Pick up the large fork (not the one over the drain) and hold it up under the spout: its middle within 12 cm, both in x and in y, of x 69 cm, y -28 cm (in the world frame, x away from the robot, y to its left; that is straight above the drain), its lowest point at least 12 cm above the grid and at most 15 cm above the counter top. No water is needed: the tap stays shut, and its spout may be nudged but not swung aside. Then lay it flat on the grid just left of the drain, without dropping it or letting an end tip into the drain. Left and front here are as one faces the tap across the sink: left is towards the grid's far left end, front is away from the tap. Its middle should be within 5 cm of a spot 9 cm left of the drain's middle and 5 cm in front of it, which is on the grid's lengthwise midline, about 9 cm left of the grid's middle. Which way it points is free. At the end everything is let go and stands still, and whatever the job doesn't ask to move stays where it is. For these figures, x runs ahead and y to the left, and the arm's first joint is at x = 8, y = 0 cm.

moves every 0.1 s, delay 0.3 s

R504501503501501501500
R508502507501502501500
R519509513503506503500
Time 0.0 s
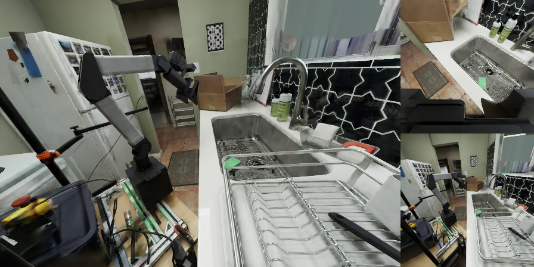C526 R487542429550569552573500431073

R528519518503510506500
R522523513501509507500
R523527511502511509500
R527525512505513508500
R530528513505515509500
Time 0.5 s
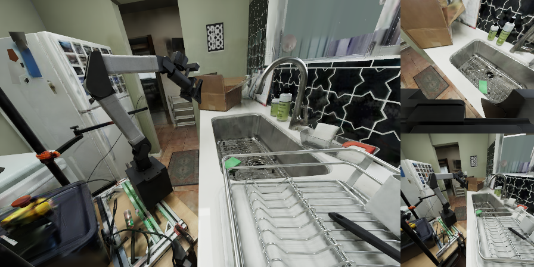C526 R493543434552567553570503428073

R529533513505516511494
R530534514506518511494
R526528510505516509500
R525531509505517510500
R528532510506519510500
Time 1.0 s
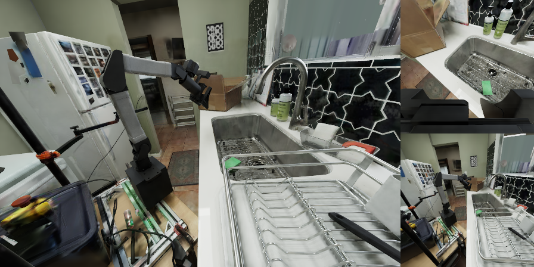C526 R503552440554568550558514420066

R524528508505516509500
R523532507505518510495
R526533509507519511495
R523527507505516509500
R522533505505517510500
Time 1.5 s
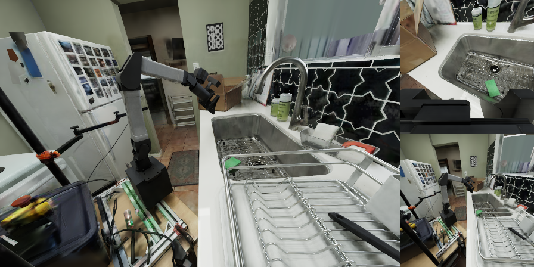C526 R513562445556569545540525412065

R525535508506519510500
R521530506505516508500
R520536505505517510495
R523538506506519511495
R520532504505516509500
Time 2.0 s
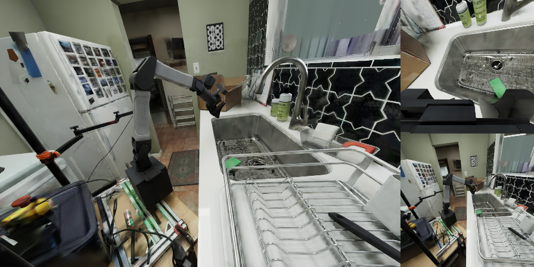C526 R521570450557571541520536409060

R519537503505518510500
R522539505506519510500
R520533505505516508500
R519539503505517509495
R521542504506519510495
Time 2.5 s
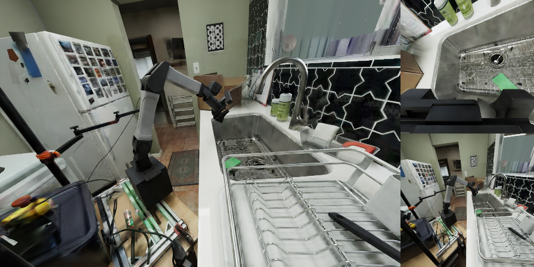C526 R529580454557574536500545410054

R519537503505516509500
R518543502505517510500
R519545503506518510500
R517542503505517509500
R516548502504517509493
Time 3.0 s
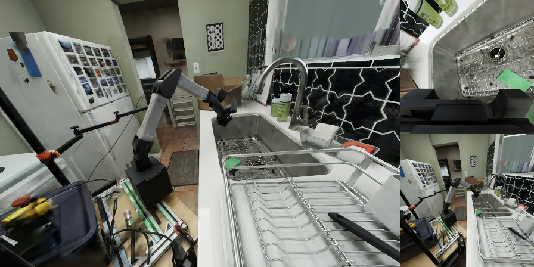C526 R536590458557576532479551416048

R517550502505517509493
R518550502505517509500
R516555500504516509500
R515556500504515509500
R514558500503514509500
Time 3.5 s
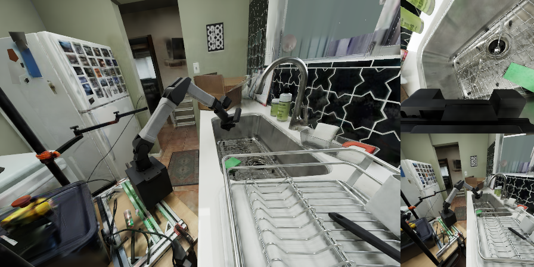C526 R543603462555578529461555426040

R508545497502511507500
R506546495500508505500
R506545496499505504500
R507548497498504503500
R503546493497503503500
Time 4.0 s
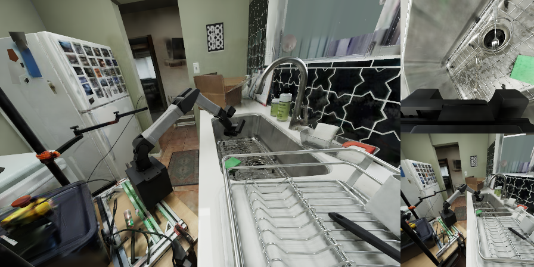C526 R549617465553581526447556436041

R500543492497503503500
R500537492498502503500
R501533493498502502500
R500532492498502503500
R499532492498502503500
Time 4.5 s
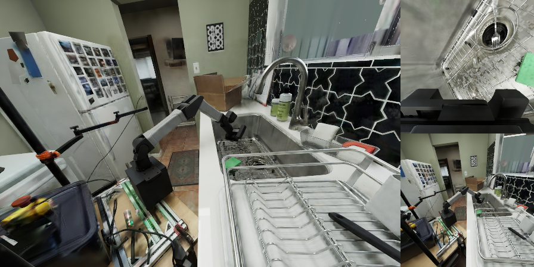C526 R551627467553581525445556438041

R498531491497502503500
R497531491497502503500
R497530491497502503500
R497530491497502503500
R496528491498502503500
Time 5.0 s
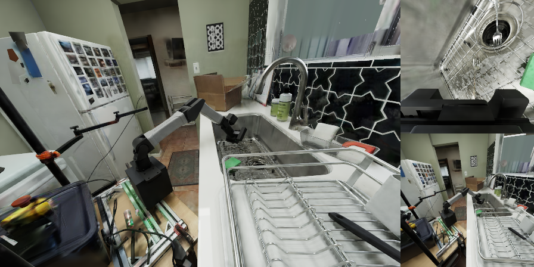C526 R552631468554580526445556438041

R496526491498502503500
R495524490497502503500
R495524490497502504500
R495524490497502504500
R495524490497502503500
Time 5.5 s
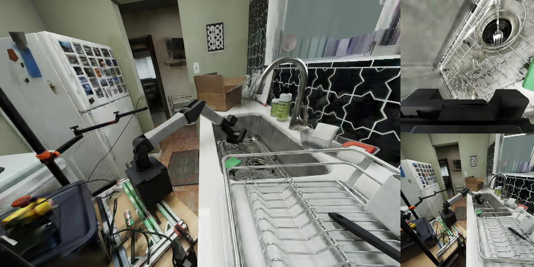C526 R553633468554580526446557438041

R494522490497502504500
R496516492498502503500
R498507495
R499501498
hold
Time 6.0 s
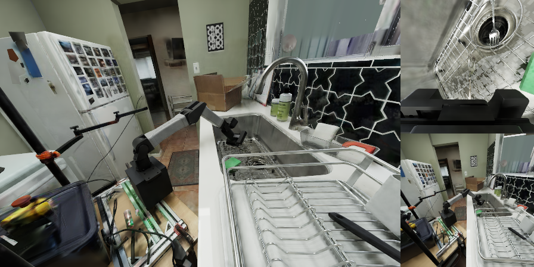C526 R552638466553582524444555438041

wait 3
R500501500
R502502499
R506506499500500499500
R511510498501500498500
R515514499501500497500
R515515500502500496500
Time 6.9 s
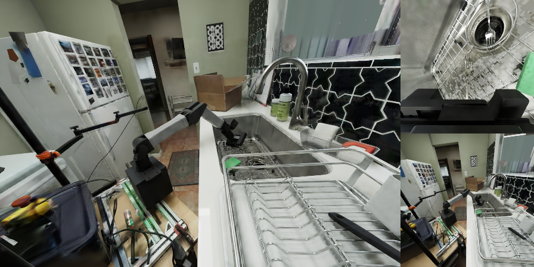C526 R552639465552582523442554438041

R512509502502500496500
R511505504502499496500
R512502506502499496500
R513501506502499495500
R510502504501499496500
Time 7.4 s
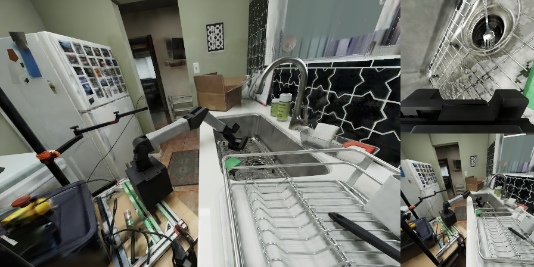C526 R555645464553582522442554440041

R509504503501499497487
R510505503501499497487
R509503503501499497500
R507499506501499497500
R506498506501499497495
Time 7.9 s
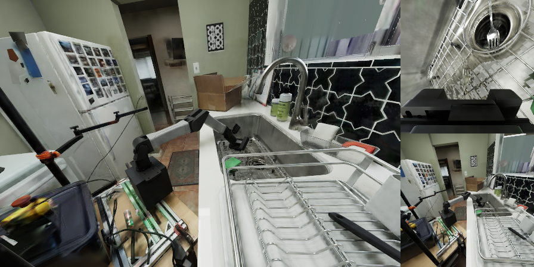C526 R557648465555580523443557440028

R505499504501499498495
R503500504
R503498505
R502498504
R502498504
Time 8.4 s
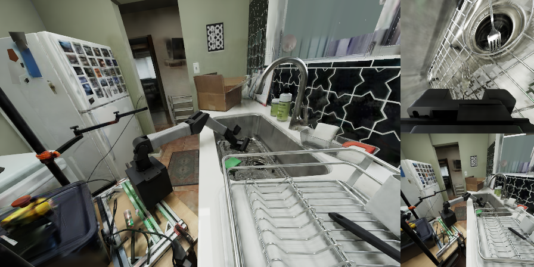C526 R559649465557579523443558441022

R502498504
R502498504
R501497504
R500497503
R500497503
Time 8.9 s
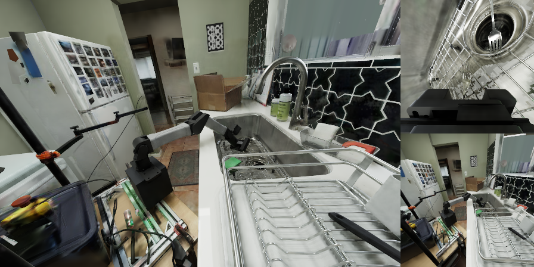C526 R560649465557579523444558441023

R500498503
R500498502
R501497502
R501497501
R501498501
R501498501
R500498502
R500498502
R501498501
R501498501
R500498501
R500498501500500500478
R500498501500500500478
R501498501501500500489
R503496502
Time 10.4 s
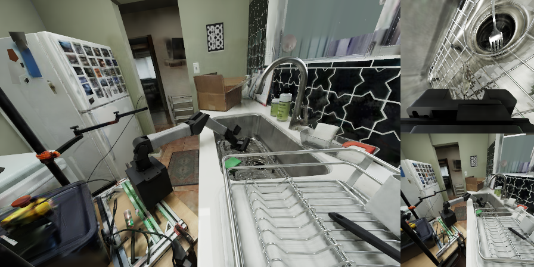C526 R560649465557579523444558441023

R502496502
R502496502
R504493503
R505490504502501498496
R509479507503501497496
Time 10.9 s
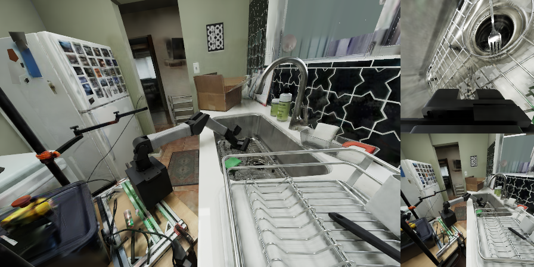C526 R559650464556579523444557440005

R513469509504501495496
R516452509505499494496
R519435508506497494496
R522417498507492493496
R521418501507492493497
R522414490506489492497
R517431471504486495497
R509449454501482498497
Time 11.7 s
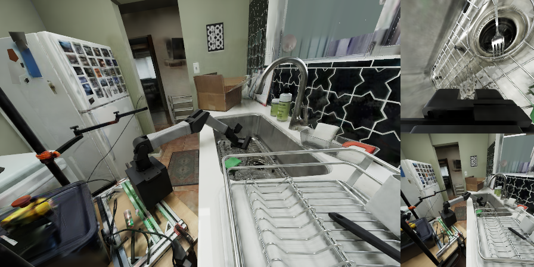C526 R560646465556579526446558439004

R508463448500483499497
R506469451500484499497
R502469460500483499497
R496475478500486499497
R498472480501486497497
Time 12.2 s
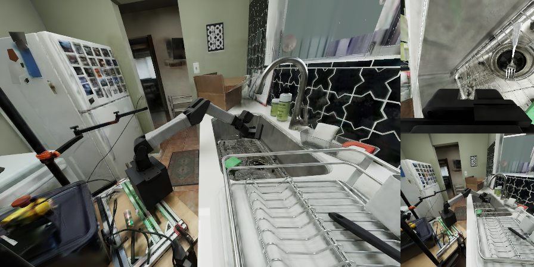C526 R572618453557570543461569439004

R501468480501487496497
R504464477501488496497
R510462476502491494497
R512465477501493494497
R507472481500494496497
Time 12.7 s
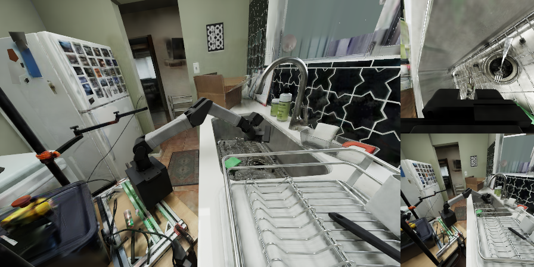C526 R572616441547571552468569435004

R505476486500495496497
R503483489500495497497
R501487488500496499497
R502489488500497499497
R501494487
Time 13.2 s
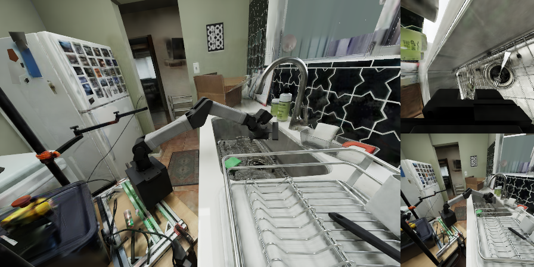C526 R576608434547568556475572435004

R499499486
R499501487498498501497
R499502490
R499503492
R496509494
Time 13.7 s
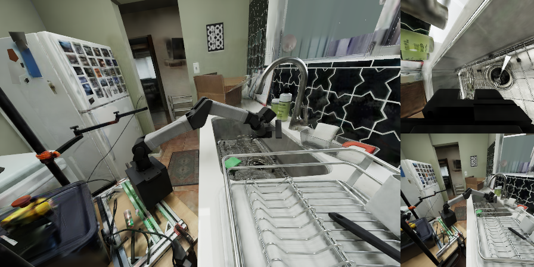C526 R577604431547566559479573435004

R495511494498500503497
R495511494498500503497
R495511494498500503497
R495511494498500503497
R496510495499500503497
R496509496
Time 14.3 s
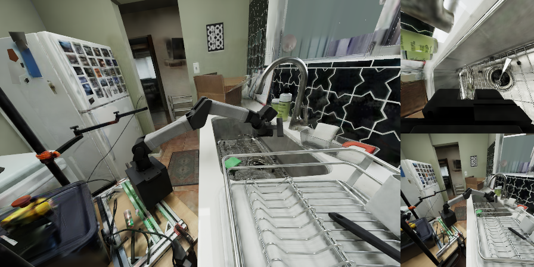C526 R578602430547565560481574435004

R497508498
R497507500
R497507501
R497505501
R498503501
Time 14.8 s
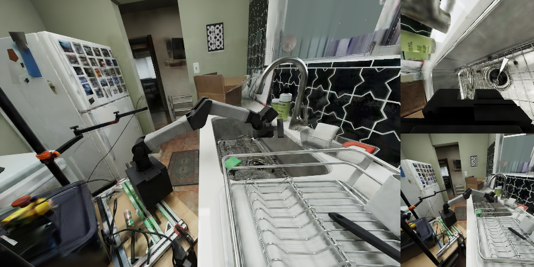C526 R578603429547566559481573434004

hold
R500498501
R500498501
R500498501
hold
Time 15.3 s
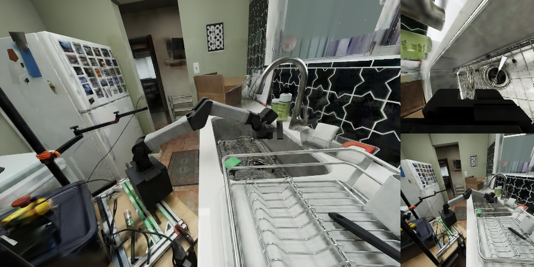C526 R577605428545567559479572434004

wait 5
R500500504
R499503508
R497509516500502500497
R494516524500503500497
R490522533500505502497
R490523538501506502497
R493519534501507501497
R495525528501508502497
R495533524500509504497
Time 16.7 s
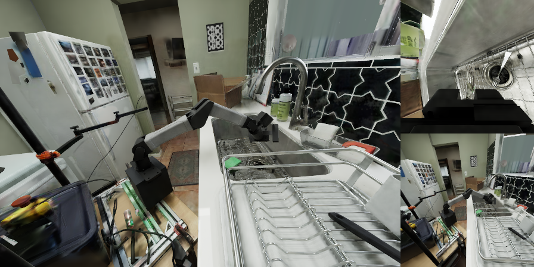C526 R575611433545566559479573435004

R495539522500510504497
R494545521500509505497
R494547520500509504497
R497539516500508503497
R502534512500508501497
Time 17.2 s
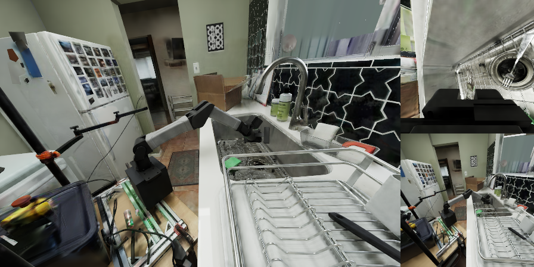C526 R571621448549564559477575438004

R507526510500507499497
R512516509501506497497
R512511508501505497497
R512508508501504496497
R511506508501503496497
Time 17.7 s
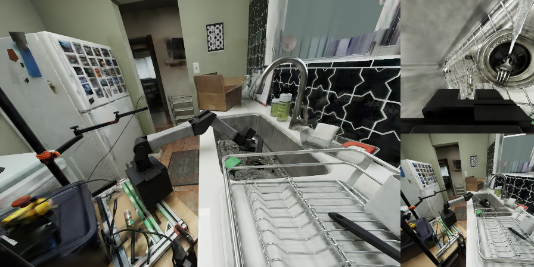C526 R566639452547568556469572438004

R510504507501503496497
R509503506501503497497
R509501506501503497497
R510501507501503497497
R510501506500502496497
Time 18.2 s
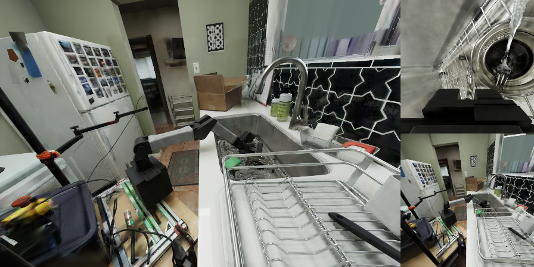C526 R567646453548568555468572439004

R508500506500502497497
R506502505500502498497
R505503504500502498497
R504503504
R503502504
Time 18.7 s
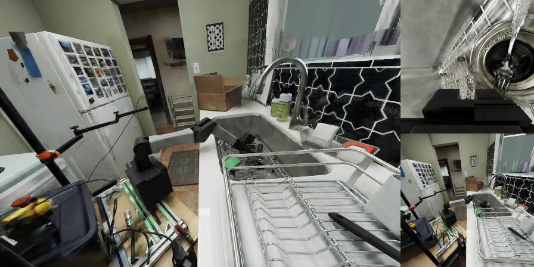C526 R568648453549566556469574440004

R503502503
R503503503
R503502503
R502502503
R501502502
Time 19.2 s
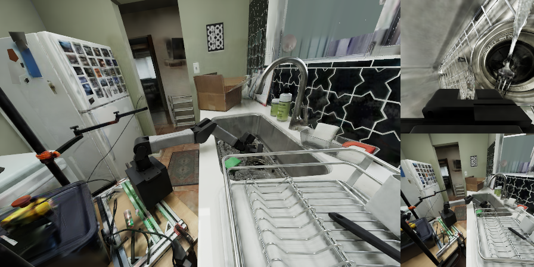C526 R568648453550566556470574440004

R501502501
R501502500
R501501498
R501501498
R500501498
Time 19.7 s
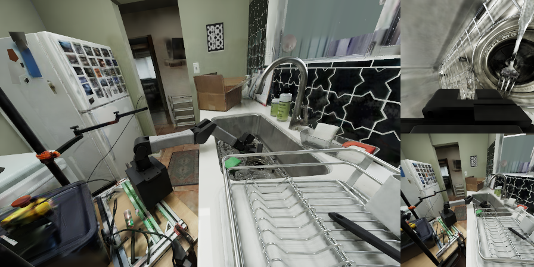C526 R569648455551565556470575441004

R500501498
R500501498
R500501498
R500501498
R500501498
R500501498499501500523
R500501498499501500523
R500501498499501501519
R497506495498501502500
R497506495498501502500
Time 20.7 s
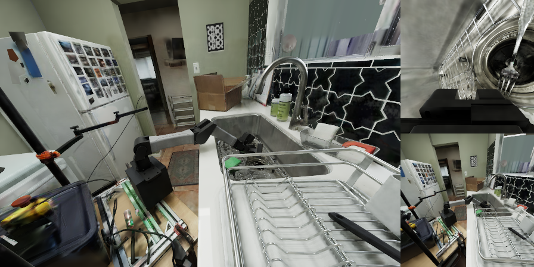C526 R569648455552565556470575441017

R497506496498500502500
R498500496
R500494497499500500500
R500492497
R498492496499500500500
R497486494499499501500
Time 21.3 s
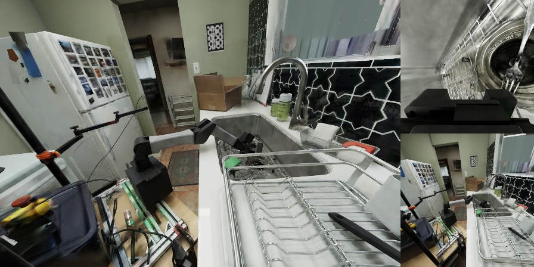C526 R570647456552564557470576442026

R497481493499499502500
R497471492499499504500
R498462490498500504500
R501448491499500503508
R506433494501500500508
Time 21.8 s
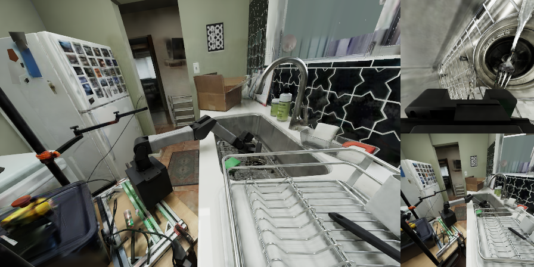C526 R567647454550568554467573440025

R517431503505499494512
R520417506507498490509
R519429508507498490505
R514423506506498491500
R512422505506498492505
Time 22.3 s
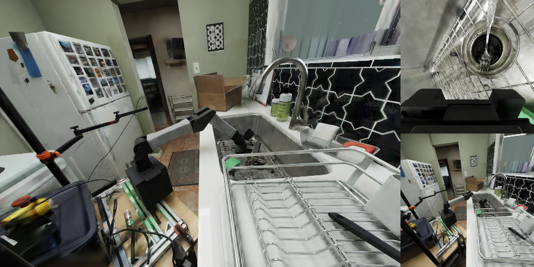C526 R559643447540580546454560435036

R511419504506498492505
R516429506507498490506
R517438506507498490500
R514448505506498492500
R511457505506497493500
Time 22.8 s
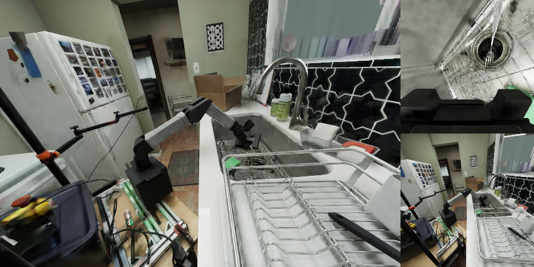C526 R559626447541579546455561435046

R512459505506497493500
R513458506506497492500
R514457507507498492500
R514457508507498492500
R514457508507498492500
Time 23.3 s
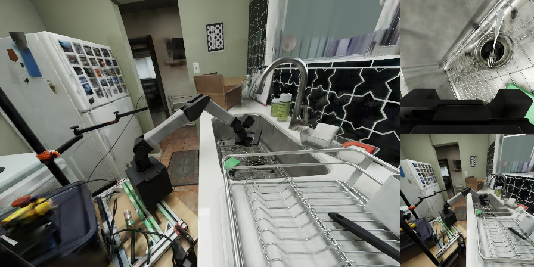C526 R559622446541579546455561435047

R513459508507497492500
R510469507505498494500
R504485505503498497500
R500498504
R500503502
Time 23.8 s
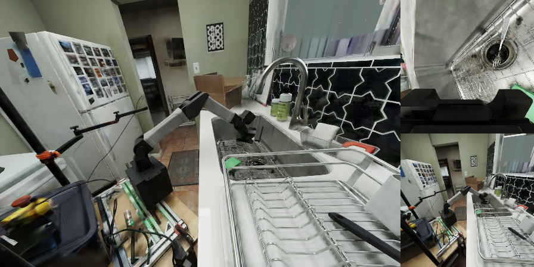C526 R562613447545575549459566437047

R500503502
R501504501
R501504501
R501504501
R500504501
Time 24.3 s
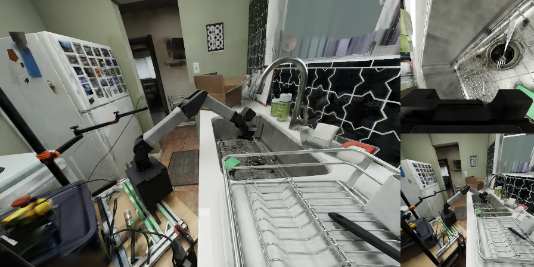C526 R562610448546573551461568438047

R499506500
R498506500
R499506500
R499506500
R499506499
R498507499
R498508499
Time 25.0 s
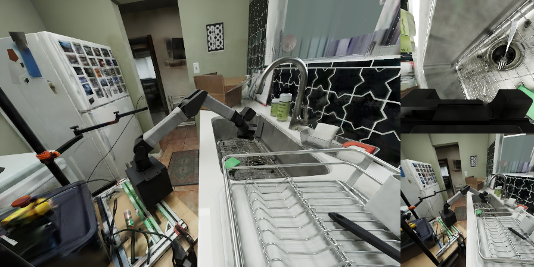C526 R563609448546572551462569438047

R498507499
R498505499
R499502499
hold
hold
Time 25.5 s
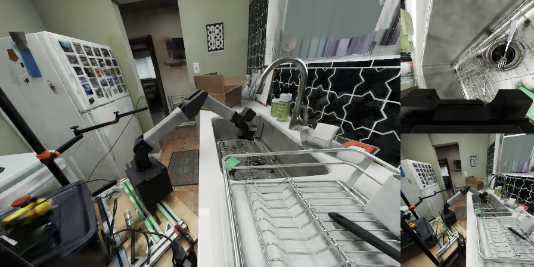C526 R563611448546573551461568438047

hold
hold
hold
hold
hold
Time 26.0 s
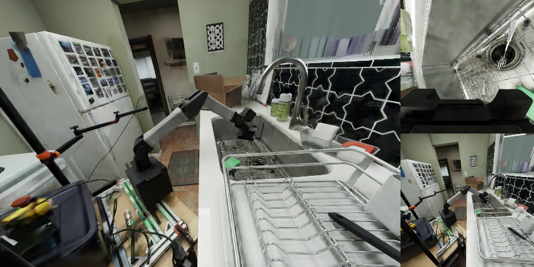C526 R563611448546573551461568438047

done
